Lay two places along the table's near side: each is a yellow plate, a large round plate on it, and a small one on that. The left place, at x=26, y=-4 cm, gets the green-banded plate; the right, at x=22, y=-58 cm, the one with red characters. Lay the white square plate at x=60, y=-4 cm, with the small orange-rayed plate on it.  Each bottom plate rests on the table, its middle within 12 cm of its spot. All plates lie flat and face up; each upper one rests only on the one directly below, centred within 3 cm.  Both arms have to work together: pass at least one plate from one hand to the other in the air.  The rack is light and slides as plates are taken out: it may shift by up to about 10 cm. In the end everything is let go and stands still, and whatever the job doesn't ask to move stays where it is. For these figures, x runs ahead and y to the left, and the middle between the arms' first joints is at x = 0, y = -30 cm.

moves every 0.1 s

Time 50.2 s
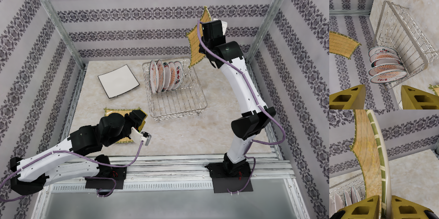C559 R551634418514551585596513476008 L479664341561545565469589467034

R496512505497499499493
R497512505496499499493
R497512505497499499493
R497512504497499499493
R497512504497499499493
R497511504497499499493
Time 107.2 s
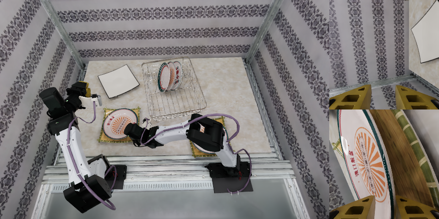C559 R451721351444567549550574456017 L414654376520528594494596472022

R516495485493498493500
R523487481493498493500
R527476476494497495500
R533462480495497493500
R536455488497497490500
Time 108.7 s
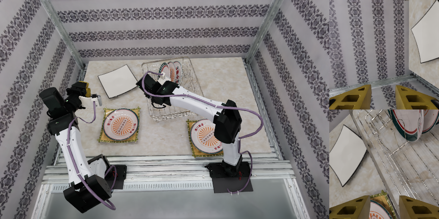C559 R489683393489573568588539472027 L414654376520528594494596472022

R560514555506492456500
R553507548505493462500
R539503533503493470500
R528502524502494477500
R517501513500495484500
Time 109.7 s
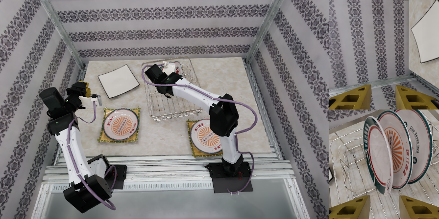C559 R501684408507566575597512481027 L414654376519529594494596472022

R509506500496500495500
R507506498496500495500
R506505496496500496500
R504504496497500497500
R502502497
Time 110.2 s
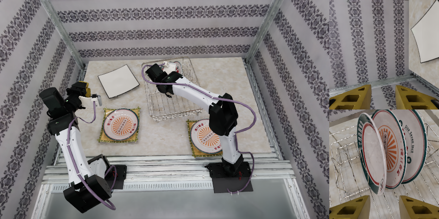C559 R503685407510568572598506481027 L414654376519529594494596472022

hold
hold
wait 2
R499502503
R499505506
R499510511
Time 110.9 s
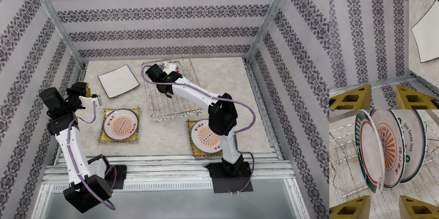C559 R504686408511569571598505480027 L414654376519529594494596472022

R499513517
R498517523502499502500
R496518527503498502500
R495517527503498503500
R494518525502497503500
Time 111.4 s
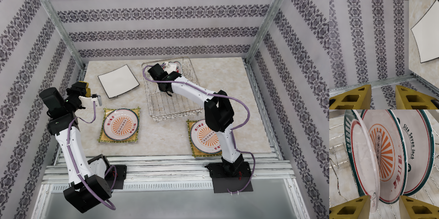C559 R506694415515569571598502478027 L414654376519529594494596472022

R493515521502497504493
R492511518502497505493
R491505513502497505500
R492504510502497505500
R491501507501497505500
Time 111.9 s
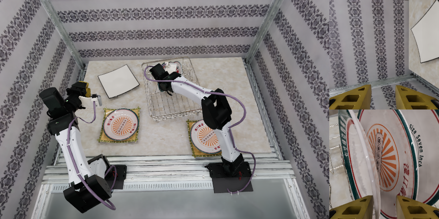C559 R506698420514568572598502479021 L414654376519529594494596472022

R492500506501497505500
R492501505501498504500
R492501505501498504500
R493501504501498504500
R493500504501498504500
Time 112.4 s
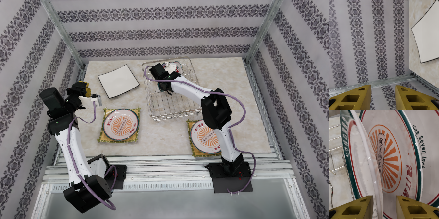C559 R506698421513568572598503480021 L414654376519529594494596472022

R494500503501498504500
R495501502
R497501501
R499502499
R501503499
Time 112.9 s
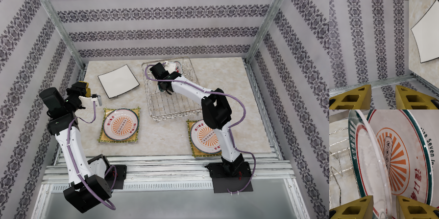C559 R504697422509568573598507481021 L414654376519529594494596472022

R502503498
R502503498
R502503498
R502502498
R502501499
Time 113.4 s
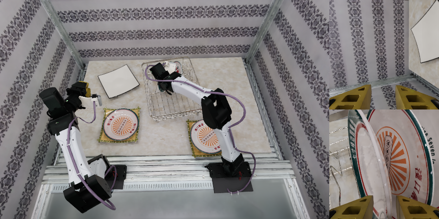C559 R504698422509568573598507481021 L414654376519529594494596472022

R501501499
hold
hold
R501500499500500499480
R501500499500500499480
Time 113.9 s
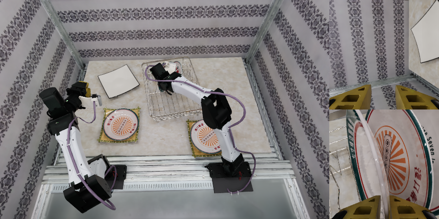C559 R504698421509568573598506481005 L414654376519529594494596472022

R501500499500500499495
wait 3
R500497499500501498498
R499493499500500496498
R497485499501501491498
R496477499502501486498
R495467498505501482498
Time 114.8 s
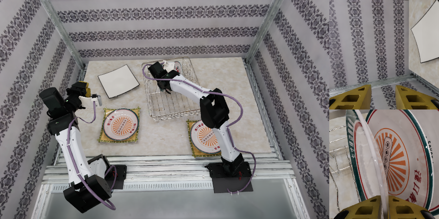C559 R504697422514568572598499482004 L414654376519529594494596472022

R495458497507501479498
R498448497510502481498
R503443497512503483498
R510439496514504490498
R512435496516504495498
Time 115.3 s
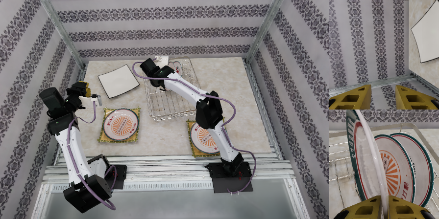C559 R502684421525559577597483482004 L414654376519529594494596472022

R512429491516504506498
R511414485516504516498
R507409474512504528498
R502411466507504538498
R488433457500502545498
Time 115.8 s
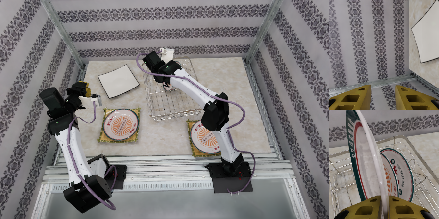C559 R505668417518558580597501478004 L414654376519529594494596472022

R477454451494500548498
R463478445489499549498
R454495442485498550498
R445507438484497550498
R437506439486498551498
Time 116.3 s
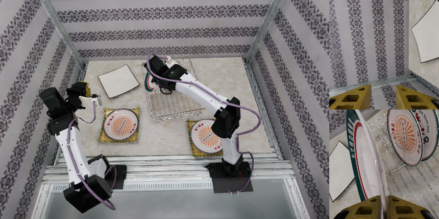C559 R494673396488575565588538472004 L414654376519529594494596472022

R429498439490499552498
R422489441492501553498
R422486443495502550498
R423485446496502546498
R429489451497502540498
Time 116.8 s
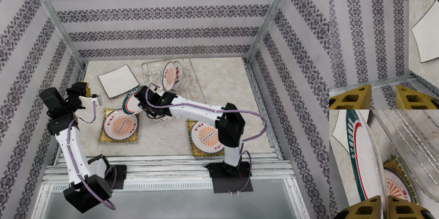C559 R471690370459575552569562464004 L414654376519529594494596472022

R434491456498503536498
R441497464500503531498
R446507469500504526498
R455518479501504520498
R464524486501505516498
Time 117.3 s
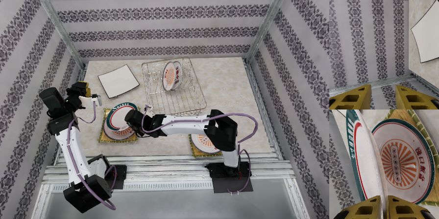C559 R455705353445568548556573461004 L414654376519529594494596472022

R474519495502505514498
R478511501503505514498
R481500503504504514498
R482493503504503513498
R483486502504503512498
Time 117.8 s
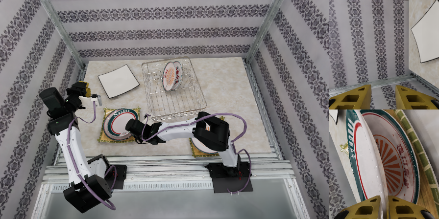C559 R454715353444567549554574460004 L414654376519529594494596472022

R483482502504502512498
R485482501503502511498
R486483501503502509498
R487484500503502508498
R487484500503502508498
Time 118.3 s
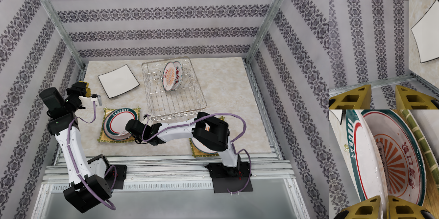C559 R452714353443564551551577460004 L414654376519529594494596472022

R488484500502501508498
R490487501501501506498
R494490503501501504498
R496493502
R496494502
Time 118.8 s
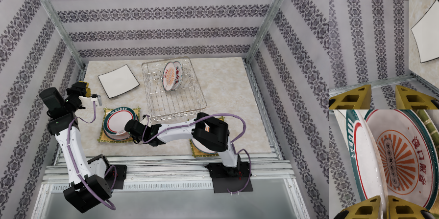C559 R450712353440561552546580461004 L414654376519529594494596472022

R496495501
R497496501
R499498500
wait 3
R500504500
R499507501
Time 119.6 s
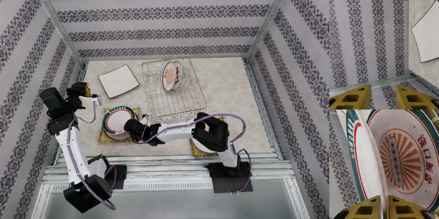C559 R449711353439560553545580461004 L414654376519529594494596472022

R498514501
R497520502
R497523502500501500498
R499524502
R500519502
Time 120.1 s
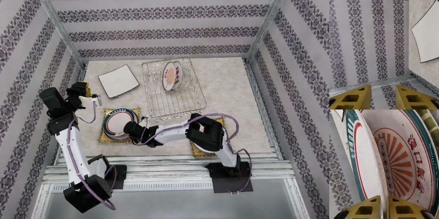C559 R448718354440560553546580461004 L414654376519529594494596472022

R502515501
R504510501499501499514
R505508500497501497505
R507508499496501495511
R508508498495500493506
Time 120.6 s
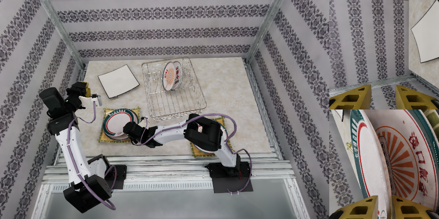C559 R446718354439559553544581460014 L414654376519529594494596472022

R513508495495500492506
R518509491494500491500
R525505485494499491500 L506501502499499498500
R529497480495499492500 L511503504498498496500
R537483477496499493500 L524508508496494491500
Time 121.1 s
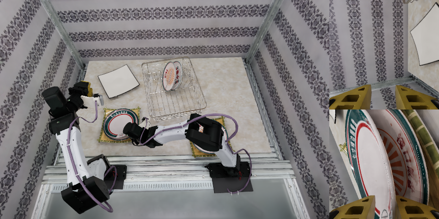C559 R450718352442564551547577457017 L418655377521530593495595470022

R542471476497499493500 L532512512493490487500
R554461487500500492500 L543515518491484482500
R564460497502502489500 L547512522491477478500
R582468510505503484500 L550515527489471474500
R594478518507503479500 L549517532488466471500
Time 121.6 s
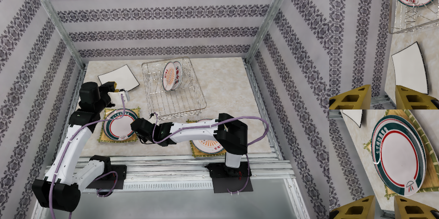C559 R464697349442560554545580460017 L446666382524543587517587453022

R605487527509504475500 L549515536488462469500
R608490528509504474500 L553502538491461468500
R607490525509503474500 L557492538495461465505
R606491523509502473500 L561493537495462463505
R604492521509501473500 L564503534492464464500
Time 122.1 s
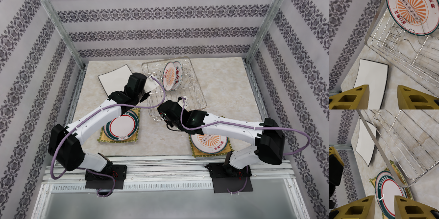C559 R498681364456558569552579467017 L475676396511556582559563449027

R603493520508501472500 L566510532489466465500
R600495518507500472500 L565513529487468466500
R597496516505499473500 L564515526487469467500
R592498512504497473500 L554515521487473472500
R586499510502495474500 L546515516488476476500
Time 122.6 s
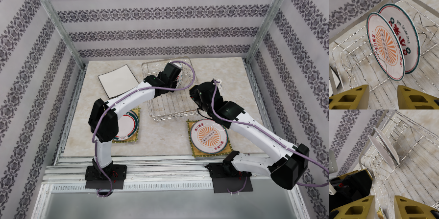C559 R537666379478550584562573473017 L505683408510565575591525467027

R578500509501493476500 L529513509490482483500
R571498509500492478500 L519510505493486488500
R555496506500490482500 L508506500495491493500
R542490504501488486500 L505503499497495496500
R523492500501487490500 L502502498498497499500
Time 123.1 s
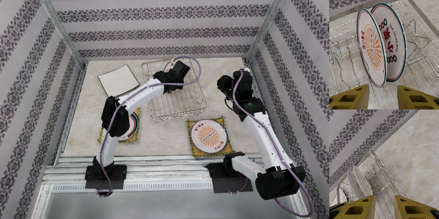C559 R568661387495547588575560472017 L511686410508569572597511478027

R512496498500487492500 L503501499
R499503495498488495500 L503500500
R493506495497490497500 L504500501
R493507494497492499500 L502502500
R494508494497493499500 L501502500
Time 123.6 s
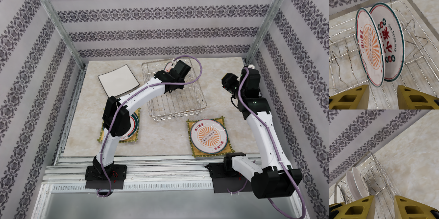C559 R571659388492546588579557478017 L512686410508569572597510479027

R494507494497494500500
R495507494497495500500
R496507494497496500500
R498507495497497500500
R499506495498498500500
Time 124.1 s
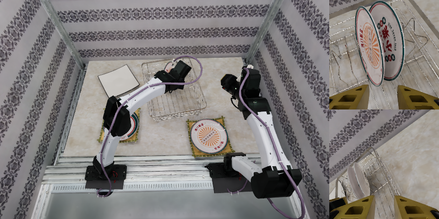C559 R569660387487548587580557480017 L512686410508570571597511479027

R500504496
R500503497
R501503498
R501503498
R501503499
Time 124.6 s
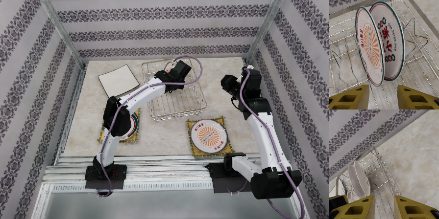C559 R569660386487548587580557481017 L512686410508570571597511479027

R501504500
R501503500
R500503501
hold
hold
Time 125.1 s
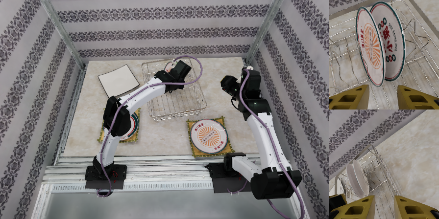C559 R569661386487548586580557481017 L512686410507569572597511480027

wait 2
L500503502
L500506503
L500513508500500499500
L500518512
L501525517501500498500
L501531520
L499532523
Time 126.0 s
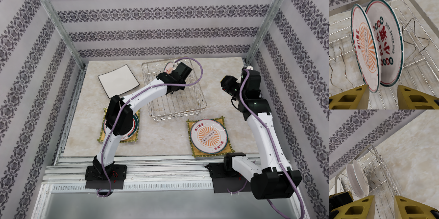C559 R569661386487548586580557481017 L514691414507568572597510480027

L499529525
L500523521499501499493
L502516518500502498493
L504506514501503497500
L504499512501503496500
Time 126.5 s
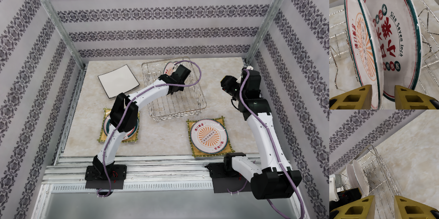C559 R569661386487548586580557481017 L513701419505570571597512481021

L503495510501502496500
L502496509501502496500
L501499507501502497500
L501501506500502497500
L500501506500502498500
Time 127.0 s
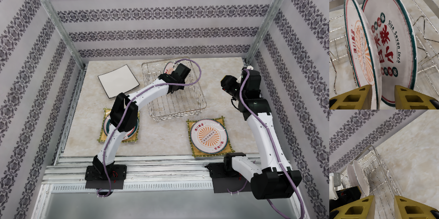C559 R569660386487548587580557481017 L514699420507569572598510481021

L500502505
L500502503
L501502501
L502502499
L501502499
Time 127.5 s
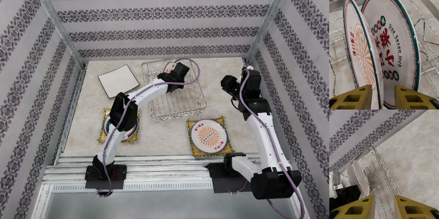C559 R569660386487548587580557481017 L514699421509569572597509480021

L500502499
L500502499
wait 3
L500501499500500500480
L500501499500500500480
L500501499500500500493
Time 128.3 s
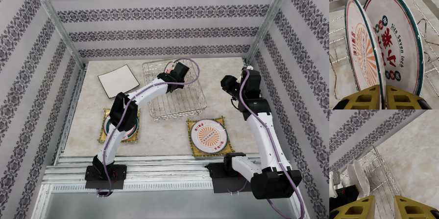C559 R569661386487548587580557481017 L514699422509568572598508480004

L499501498
L499501498
L499501498
L498498498500500500497
L497495498500500498497
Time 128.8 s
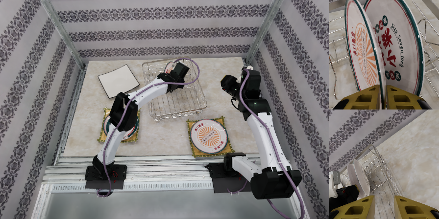C559 R569661386487548587580557481017 L514699422509568573598508480004

L495486498501500493497
L495477497501500489497
L495465496502500484497
L495453497503500481497
L499440496506501480497
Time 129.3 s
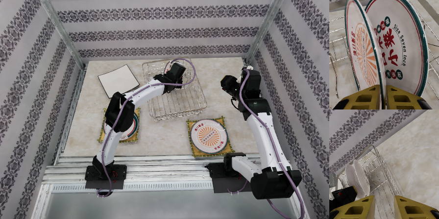C559 R569661386487548587580557481017 L512698421516567572598500478004

L504429497510501481497
L508416498515501486497
L511404500520502489497
L507396501522505498497
L502387502524508506497
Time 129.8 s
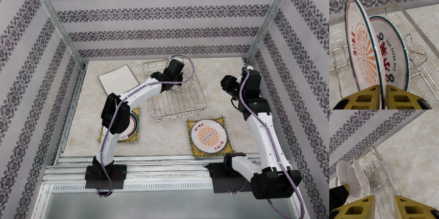C559 R569661386487548587580557481017 L515684421522560577596501471004

L489390501523512515497
L474404500521515524497
L457429499517518531497
L445446501515520535497
L433460504514522536497
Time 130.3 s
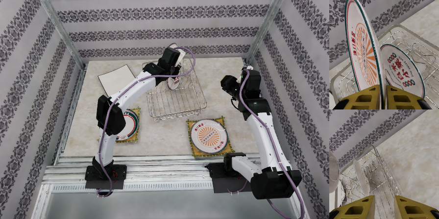C559 R569661386487548587580557481017 L506670422519558579581536454004

L429471502513524536497
L428479501512526535497
L430479503513528533497
L429477506515529530497
L427476508517529528497
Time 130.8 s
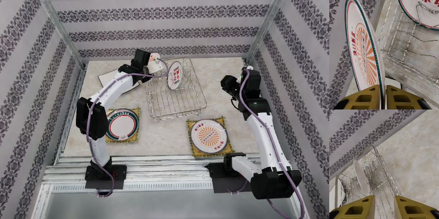C559 R569661386487548587580557481017 L471680422511568572538565434004

L426476510518527524497
L427476511518526522497
L434482512518524518497
L440488513517522515497
L451498512517519510497
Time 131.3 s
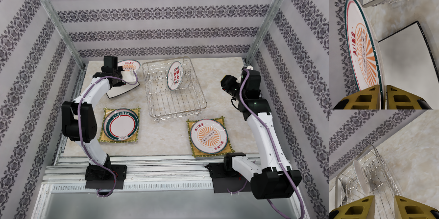C559 R569661386487548587580557481017 L437692422507571570503570429004

L460504513517517507497
L469511514517514504497
L474516517517512502497
L479518520515509501497
L482517520514508500497
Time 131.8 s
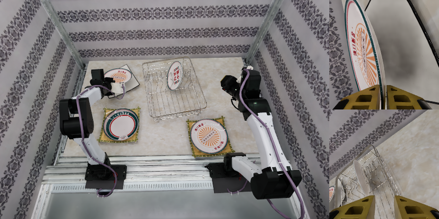C559 R569661386487548587580557481017 L421711422510569571491572431004

L489503519514506499497
L493491519514505498497
L499479519514505498497
L502475517513504497497
L502476514511503497497
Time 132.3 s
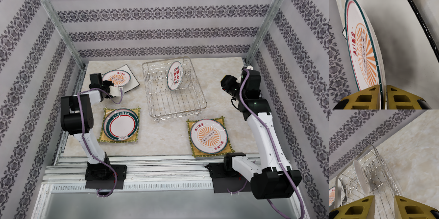C559 R569661386487548587580557481017 L418716424511566574488575435004

L502479512509503497497
L502480510508502497497
L502481510507502497497
L501482509507502497497
L501484507505501498497
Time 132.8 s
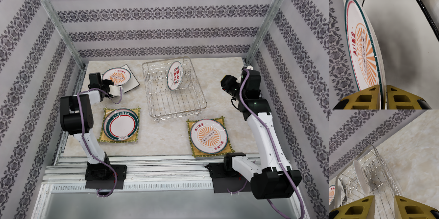C559 R569661386487548587580557481017 L418714425514563577488578438004

L500487506504500499497
L501489505
L500490504
L500491504
L500491503
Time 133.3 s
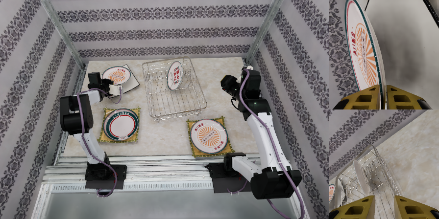C559 R569661386487548587580557481017 L418713426514561578488579440004

L500492503
L500495501
L501496500
L501497499
L501498499
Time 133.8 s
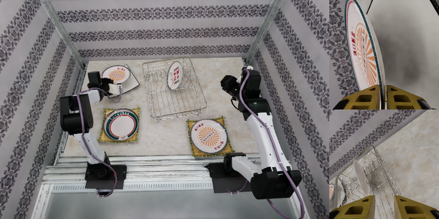C559 R569661386487548587580557481017 L418712427514561578489580440004

L500497499
L500498499
hold
hold
L500502499
